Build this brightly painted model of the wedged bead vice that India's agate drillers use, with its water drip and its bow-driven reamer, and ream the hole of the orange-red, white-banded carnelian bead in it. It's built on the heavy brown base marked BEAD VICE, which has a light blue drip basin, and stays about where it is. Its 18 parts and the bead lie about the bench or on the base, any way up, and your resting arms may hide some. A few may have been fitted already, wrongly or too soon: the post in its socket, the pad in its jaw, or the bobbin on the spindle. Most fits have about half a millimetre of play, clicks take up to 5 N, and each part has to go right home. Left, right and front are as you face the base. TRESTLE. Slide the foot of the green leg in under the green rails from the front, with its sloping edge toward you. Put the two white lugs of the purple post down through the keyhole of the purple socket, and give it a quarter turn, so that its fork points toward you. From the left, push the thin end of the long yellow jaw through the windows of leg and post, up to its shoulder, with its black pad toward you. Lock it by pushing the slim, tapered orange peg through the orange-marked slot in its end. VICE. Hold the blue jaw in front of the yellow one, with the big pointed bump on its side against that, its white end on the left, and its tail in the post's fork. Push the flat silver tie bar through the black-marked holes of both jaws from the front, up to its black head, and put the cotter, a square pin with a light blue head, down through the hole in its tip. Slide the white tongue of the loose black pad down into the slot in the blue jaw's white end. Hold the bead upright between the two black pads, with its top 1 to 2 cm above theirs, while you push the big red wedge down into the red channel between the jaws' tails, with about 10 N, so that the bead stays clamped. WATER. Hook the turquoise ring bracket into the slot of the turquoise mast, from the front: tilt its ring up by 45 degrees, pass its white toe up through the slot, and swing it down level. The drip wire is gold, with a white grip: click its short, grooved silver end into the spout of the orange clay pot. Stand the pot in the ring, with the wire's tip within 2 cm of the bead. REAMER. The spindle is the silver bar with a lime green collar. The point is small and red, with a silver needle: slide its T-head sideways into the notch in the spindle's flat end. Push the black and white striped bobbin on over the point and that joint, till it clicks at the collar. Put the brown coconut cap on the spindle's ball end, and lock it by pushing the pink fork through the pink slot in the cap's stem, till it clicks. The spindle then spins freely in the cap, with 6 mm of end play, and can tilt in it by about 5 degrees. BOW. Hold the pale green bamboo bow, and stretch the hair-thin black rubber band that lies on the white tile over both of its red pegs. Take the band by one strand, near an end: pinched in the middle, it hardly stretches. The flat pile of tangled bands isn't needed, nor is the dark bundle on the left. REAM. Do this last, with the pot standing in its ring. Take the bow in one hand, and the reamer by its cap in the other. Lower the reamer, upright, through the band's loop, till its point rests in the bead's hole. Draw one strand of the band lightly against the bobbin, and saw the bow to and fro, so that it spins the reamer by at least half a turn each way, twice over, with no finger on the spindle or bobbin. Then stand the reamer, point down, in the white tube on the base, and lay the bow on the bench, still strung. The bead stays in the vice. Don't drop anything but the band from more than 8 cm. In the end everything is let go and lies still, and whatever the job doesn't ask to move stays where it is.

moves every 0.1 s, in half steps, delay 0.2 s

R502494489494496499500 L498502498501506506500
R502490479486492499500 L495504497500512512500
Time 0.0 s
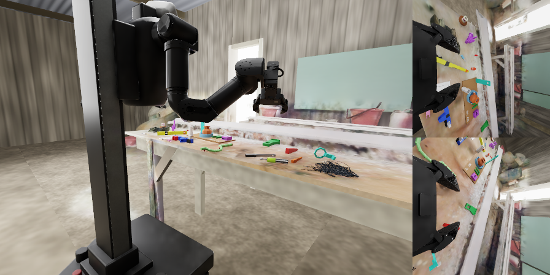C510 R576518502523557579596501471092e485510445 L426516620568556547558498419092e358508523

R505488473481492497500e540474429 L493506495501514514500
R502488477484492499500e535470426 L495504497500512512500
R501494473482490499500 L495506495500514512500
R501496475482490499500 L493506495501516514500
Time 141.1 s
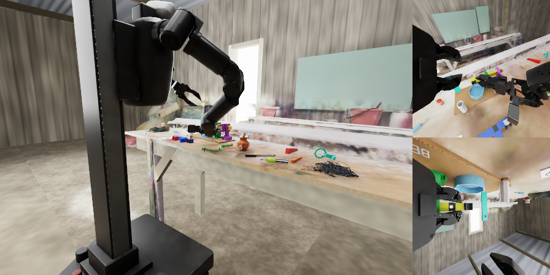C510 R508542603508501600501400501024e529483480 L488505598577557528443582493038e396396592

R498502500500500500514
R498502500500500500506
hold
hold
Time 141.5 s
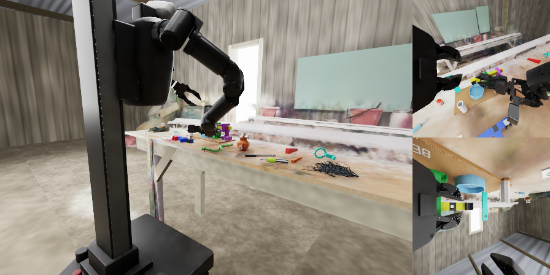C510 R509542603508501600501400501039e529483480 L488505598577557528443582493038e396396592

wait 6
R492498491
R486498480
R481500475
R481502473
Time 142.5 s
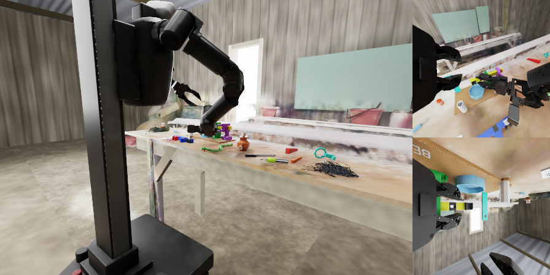C510 R508542602509501600500400501039e529484480 L488505598577557528443582493038e396396592

R481500473
R481502473500500502500
R483502475
R484502479
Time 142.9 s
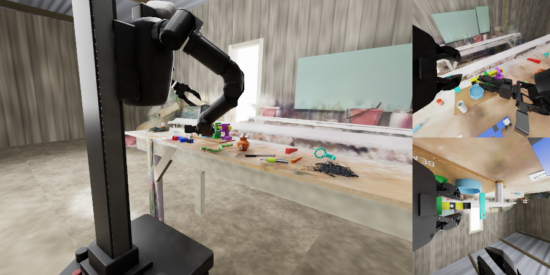C510 R504541597509501600500400501039e529484477 L488505598577557528443582493038e396396592

R494496477499502504500
R499490474499504506500
R503488473499504506500
R501486475501504506500
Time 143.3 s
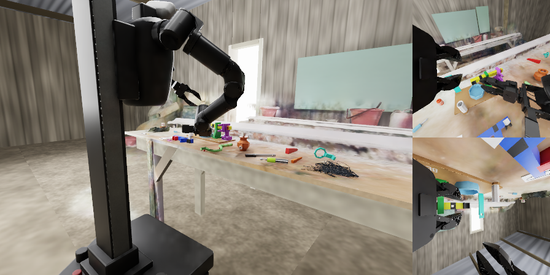C510 R502541592510501600502400501039e530484474 L488505598577557528443582493038e396396592

R503486473501504506500
R503488473499504506500
R505488473499504506500
R502488479
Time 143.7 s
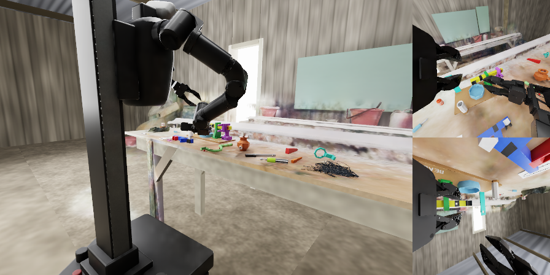C510 R502538587513501599506400500039e532484470 L488505598577557528443582493038e396396592

R504492479501504506500
R507492474501506506500
R507492472500506508500
R507490472500506508500
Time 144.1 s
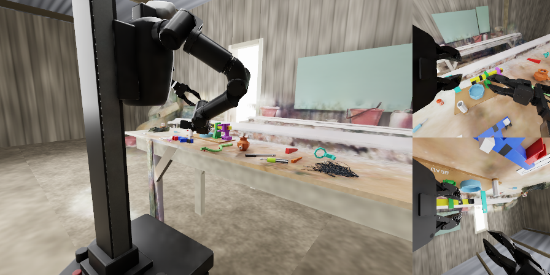C510 R503536582515501599510401500039e533483466 L488505598577557528443582493038e396396592

R509488472501506508500
R509490472501504508500
R507492474501504506500
R506492479501504506500
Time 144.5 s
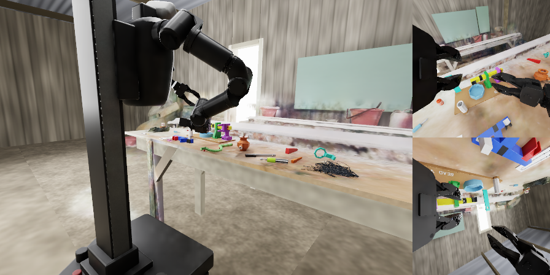C510 R505534577519502598515401499039e534483461 L488505598577557528443582493038e396396592

R506494477499504506500
R509492474500506508500
R511492472500506508500
R509492474501506508500
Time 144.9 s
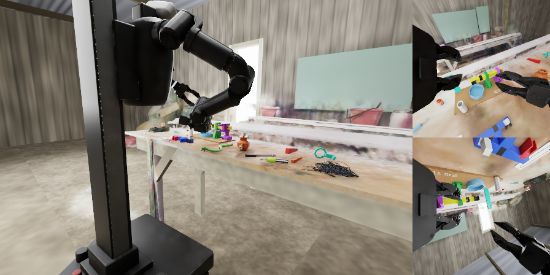C510 R506532572522502598520402498039e534482457 L488505598577557528443582493038e396396592

R509492474501506508500
R509494472500504508500
R511492472500504508500
R508492478501504506500
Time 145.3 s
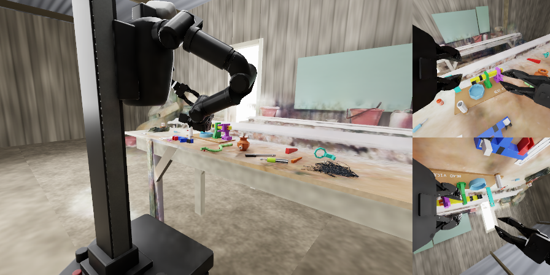C510 R508531566526503597525403496039e535481452 L488505598577557528443582493038e396396592

R506494479501506506500
R509496474501506508500
R511494472500506508500
R511494472500506508500
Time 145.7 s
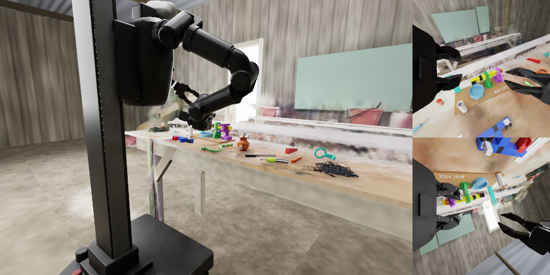C510 R510529561529504596529405495039e535479448 L488505598577557528443582493038e396396592

R509492474501506508500
R511494473501506508500
R511494473500504508500
R510496476500504508500
